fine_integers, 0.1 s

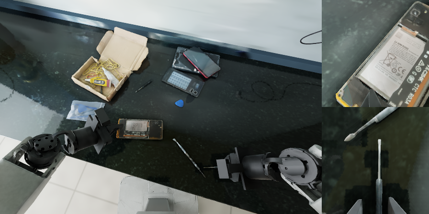R 241 -213 14, -4 42 -91, 100 5 -1, 22. L 367 127 27, 45 -65 -62, -81 -58 1, 0. Camera 240 -15 524, 38 0 -93, 2 -100 0
24135,-21314,1433,-19213,-20201,-4088,2169,36693,12702,2702,22313,-11391,10806,0

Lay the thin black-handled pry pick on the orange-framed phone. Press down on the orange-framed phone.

24394,-21243,1230,-19298,-20129,-4335,2018,36599,12712,2607,22322,-11305,10790,0
